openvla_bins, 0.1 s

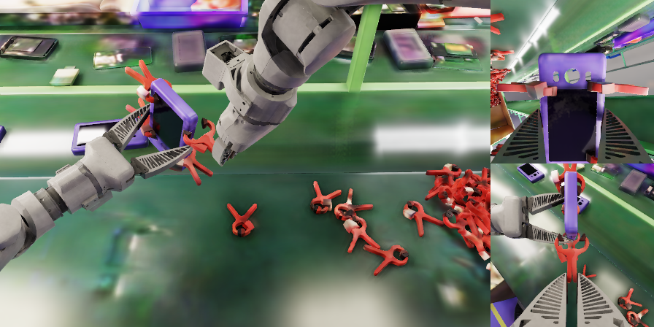R -34 -14 722, -29 40 87, 71 -53 47, 17. L -152 -68 818, 69 -54 48, -69 -69 22, 109. Camera 813, 0 -67 -75

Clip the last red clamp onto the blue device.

125 125 129 128 128 128 0 128 128 128 128 128 128 148
